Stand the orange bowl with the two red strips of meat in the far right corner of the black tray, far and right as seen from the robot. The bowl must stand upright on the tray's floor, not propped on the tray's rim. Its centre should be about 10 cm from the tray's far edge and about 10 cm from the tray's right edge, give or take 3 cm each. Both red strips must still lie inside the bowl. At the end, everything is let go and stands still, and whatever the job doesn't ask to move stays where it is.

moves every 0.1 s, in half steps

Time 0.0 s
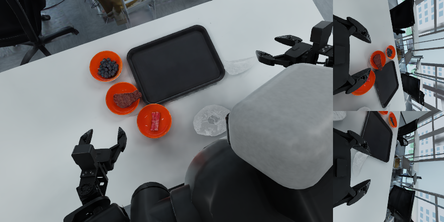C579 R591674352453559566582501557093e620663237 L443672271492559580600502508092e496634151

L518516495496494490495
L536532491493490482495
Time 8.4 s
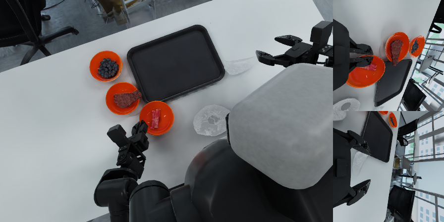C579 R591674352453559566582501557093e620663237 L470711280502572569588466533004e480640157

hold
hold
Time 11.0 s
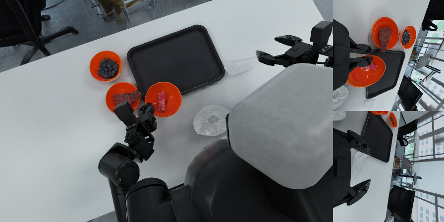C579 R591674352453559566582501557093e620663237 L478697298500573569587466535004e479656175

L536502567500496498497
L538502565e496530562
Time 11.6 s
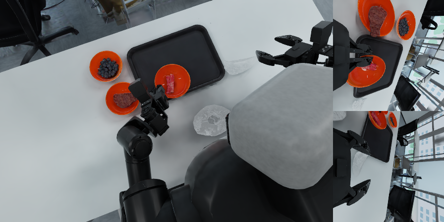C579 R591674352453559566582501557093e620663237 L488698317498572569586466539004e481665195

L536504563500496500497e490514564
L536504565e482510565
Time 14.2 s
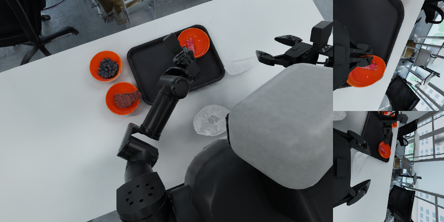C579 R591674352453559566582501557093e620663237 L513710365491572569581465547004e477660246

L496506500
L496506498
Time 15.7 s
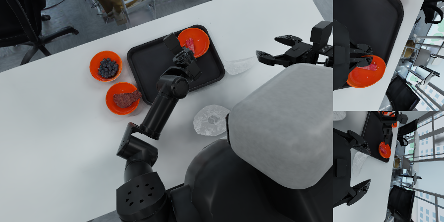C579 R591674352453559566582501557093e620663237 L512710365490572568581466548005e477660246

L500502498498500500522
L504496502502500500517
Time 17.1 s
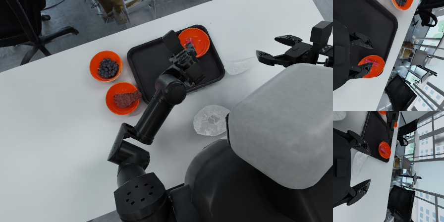C579 R591674352453559566582501557093e620663237 L512691355491573568581466548058e470659243

L500428492502500500540
L496456498502500500529
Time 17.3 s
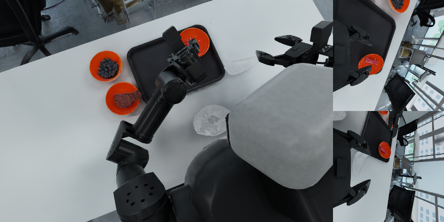C579 R591674352453559566582501557093e620663237 L512685355491573568581466548081e470659244

L498484502502500500517
L496500500500500502506
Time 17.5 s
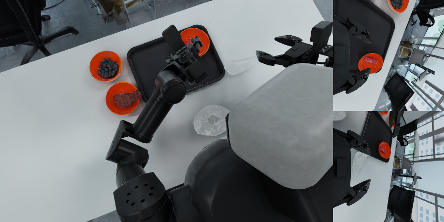C579 R591674352453559566582501557093e620663237 L512684355491572568581465547092e470658244

hold
hold
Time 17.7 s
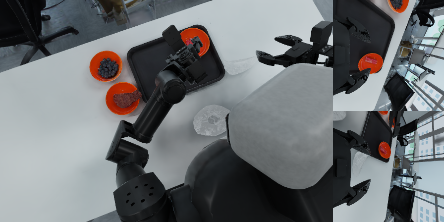C579 R591674352453559566582501557093e620663237 L512684355491572568581466547092e469658244

hold
hold
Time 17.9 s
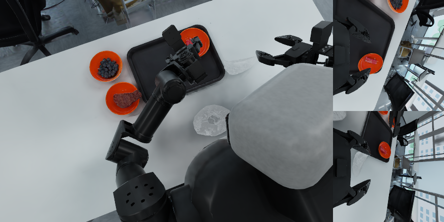C579 R591674352453559566582501557093e620663237 L512684355491572568581466547092e469658244

hold
hold
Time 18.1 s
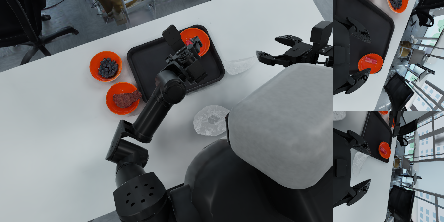C579 R591674352453559566582501557093e620663237 L512684355490572568581466547092e469658244

hold
hold
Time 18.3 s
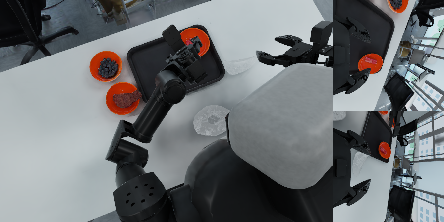C579 R591674352453559566582501557093e620663237 L512684355490572568581466547092e469658244

hold
hold
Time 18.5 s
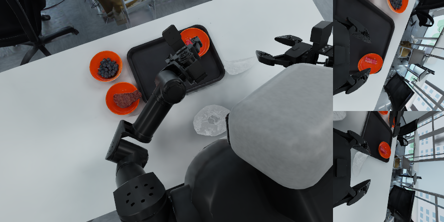C579 R591674352453559566582501557093e620663237 L512684355490572568581466547092e469658244

hold
hold
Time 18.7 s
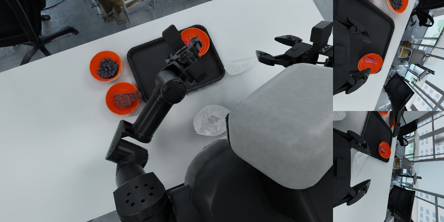C579 R591674352453559566582501557093e620663237 L512684355490572568581466547092e469658244

done
